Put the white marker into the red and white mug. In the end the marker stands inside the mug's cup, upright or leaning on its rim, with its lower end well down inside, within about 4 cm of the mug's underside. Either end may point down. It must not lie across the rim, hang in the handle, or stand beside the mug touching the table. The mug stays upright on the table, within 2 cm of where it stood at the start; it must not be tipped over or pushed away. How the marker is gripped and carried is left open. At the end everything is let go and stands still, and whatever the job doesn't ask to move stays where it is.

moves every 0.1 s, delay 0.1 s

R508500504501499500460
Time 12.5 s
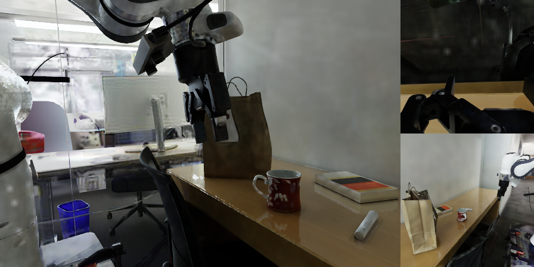C507 R506523364516598488467517593089e387426330

R516501507502497500460
R538501517505493499462
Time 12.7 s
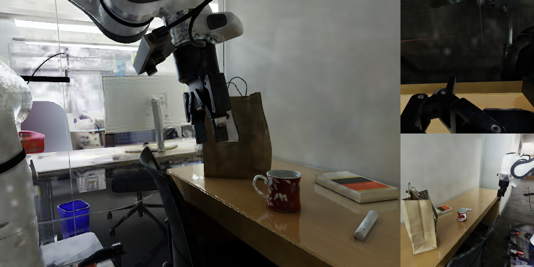C507 R506523364516598488466517593081e388426330

R557502526508489499473
R572503533511486500483
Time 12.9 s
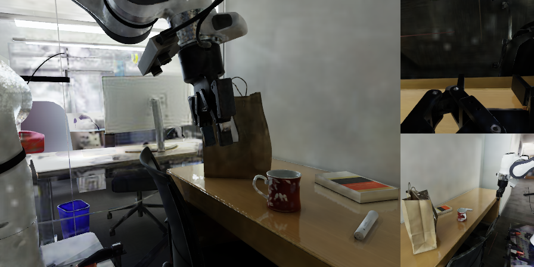C507 R511522366518598490464516592060e391424331

R581505538511485501493
R586509540511484502500
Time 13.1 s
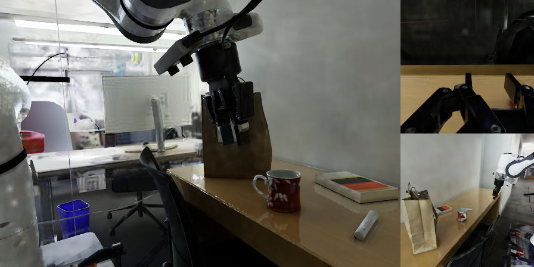C507 R520522370520598497458511590048e400421332

R589512541511484501500
R590517540510484501500
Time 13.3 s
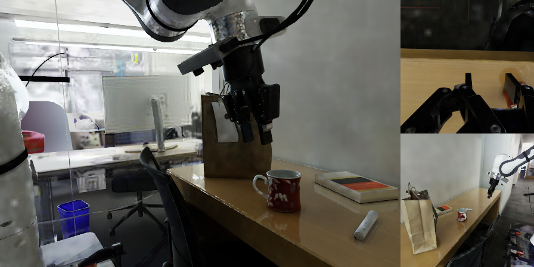C507 R531523376520598505452505587048e412418335

R590521539510484500500
R590526538509484499500
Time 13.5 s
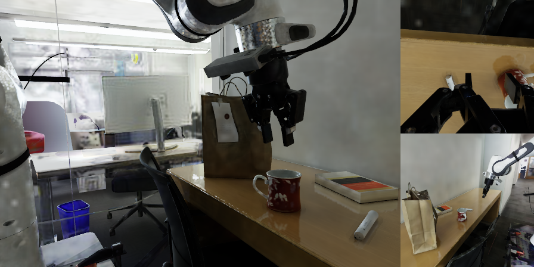C507 R543524381519597513446500584048e425417340

R590529538509484498500
R584530535508485498500
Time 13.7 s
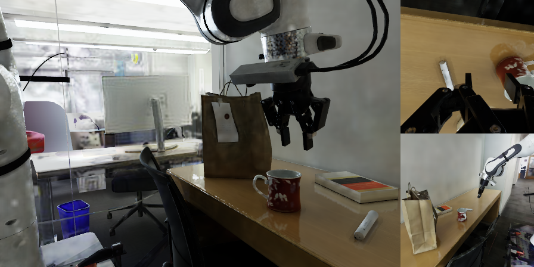C507 R554527387518596520440495580048e436418346

R579529532507486498500
R562523525505489498500
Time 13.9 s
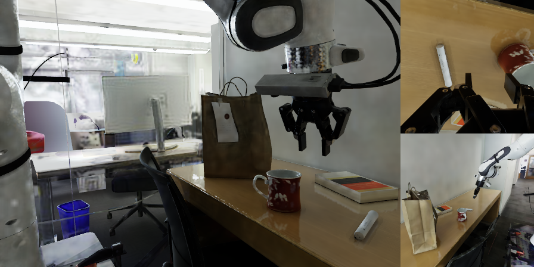C507 R565532392518595526434492575048e447421353

R547516518504491499500
R528508511503494500500
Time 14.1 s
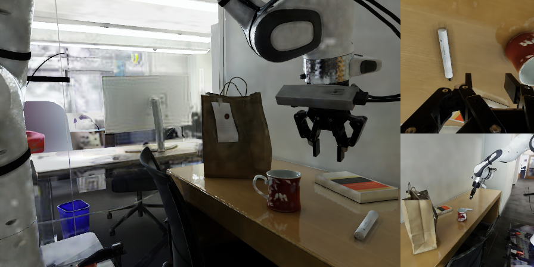C507 R574535395518594528431491572048e455425357

R516502507503496500500
R508499504502497501500
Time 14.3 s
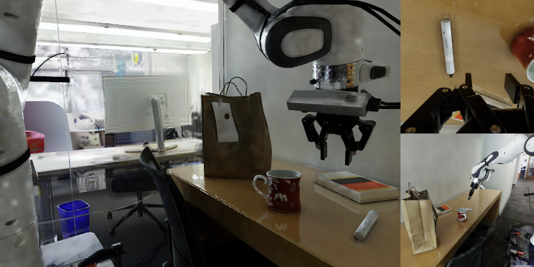C507 R578537397518594529429491570048e459427359

R503498503502497501500
R502499503502498501500
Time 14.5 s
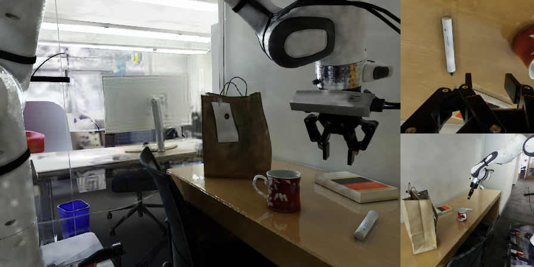C507 R579537397517594530429491570048e460428360

R501500502
R501501501
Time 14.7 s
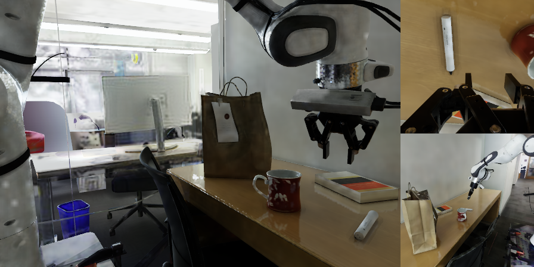C507 R579536397517594530429490569048e460428360

hold
hold
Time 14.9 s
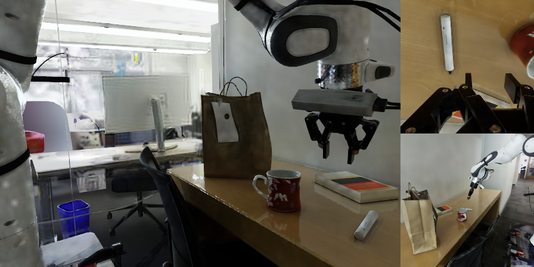C507 R579537397516594531428490569048e461428360

hold
hold
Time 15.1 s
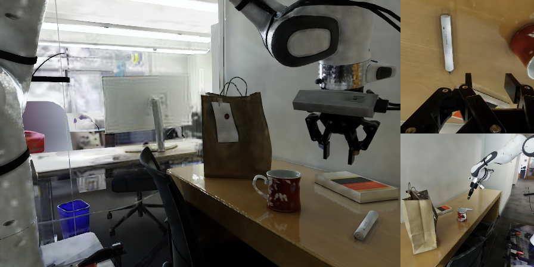C507 R579537397516594532428489568048e461428360

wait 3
R505513496501500497500
R510526492501500495500
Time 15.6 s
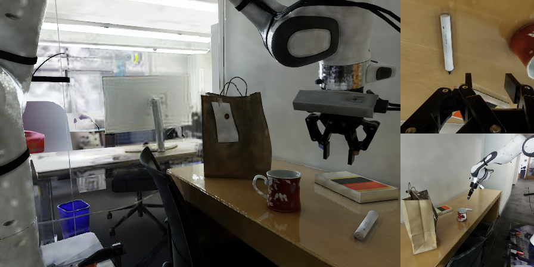C507 R579537398516593532428489568048e461429360

R513533489501501493500
R514541485501501492500
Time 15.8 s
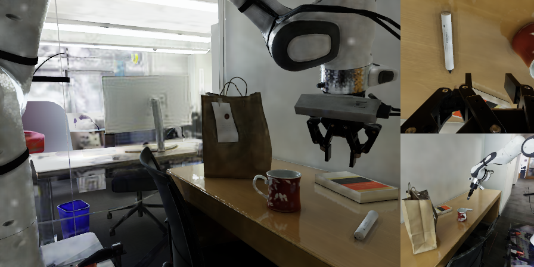C507 R581539397518593534427489568048e463429360

R514544485501501491500
R512539486500501491500
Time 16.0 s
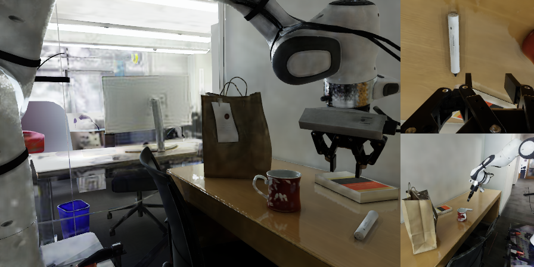C507 R583545395521591535427491568048e466432360

R513540485500501491500
R513540485500501491500
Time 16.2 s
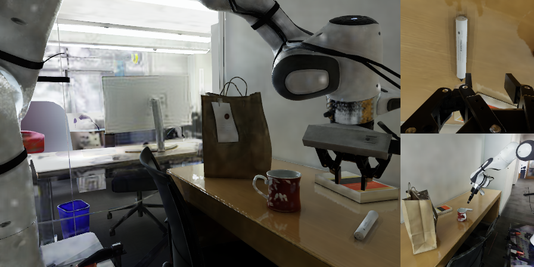C507 R585552394525590536427493568048e469434361

R512536486500501492500
R510534487499501493500
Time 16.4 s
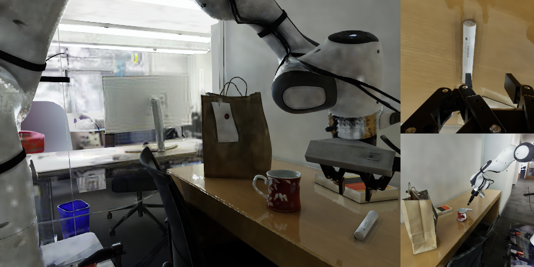C507 R587558392528589537427495568048e473436360

R509529490499501494500
R509524494499501495500
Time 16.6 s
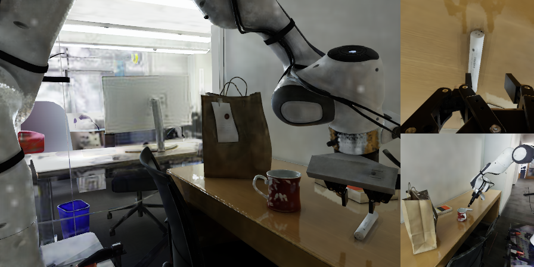C507 R588563390530588537427496568048e475439360

R509520495499501496500
R508514496498501496500
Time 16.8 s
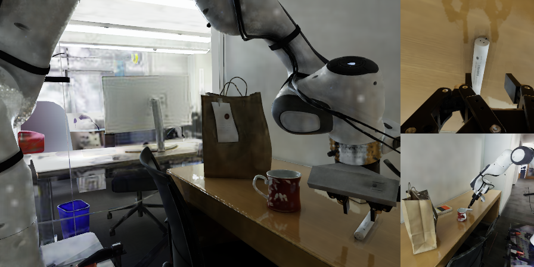C507 R588567390531587538427497568048e478440359

R506512496498501497500
R505510497498501497500
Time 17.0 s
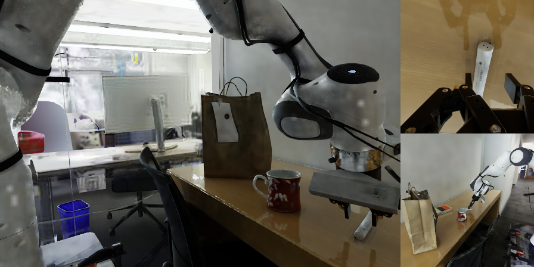C507 R589569389532587538427497568048e479442359

R504510497498501498500
R503510497498501498500
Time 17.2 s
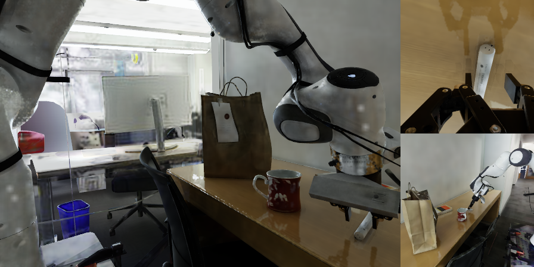C507 R589570389532587538427497568048e480443359

R503511496498501498500
R503511496498501498500
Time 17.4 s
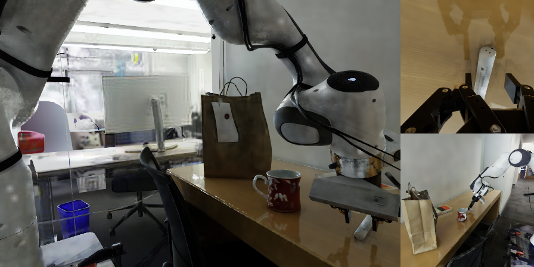C507 R589572390532587538427497569048e481444359

R503508496498501498500
R503505496498501498500
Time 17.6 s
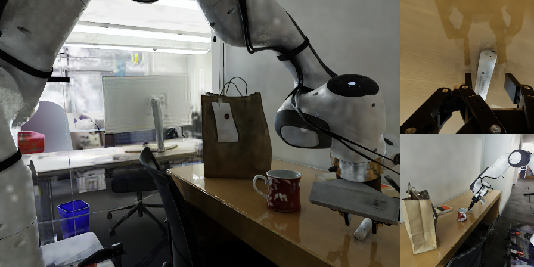C507 R589573390532586538427497569049e481444359

R503502496497501498500
R503501496497501498500
